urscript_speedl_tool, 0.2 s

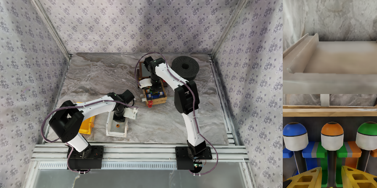R 80 867 523, 0 100 0, -21 0 98, 22. L -123 906 346, 2 100 6, -11 6 -99, 35. Camera 952, 0 87 49, 100 0 0

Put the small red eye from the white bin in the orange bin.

speedl(in_tool([-0.003, -0.003, 0.001, 0.00, 0.00, 0.00]), a=5) # right
rq_move(192) # right
speedl(in_tool([-0.007, 0.010, 0.034, -0.04, -0.04, 0.00]), a=5) # left
rq_move(157) # left
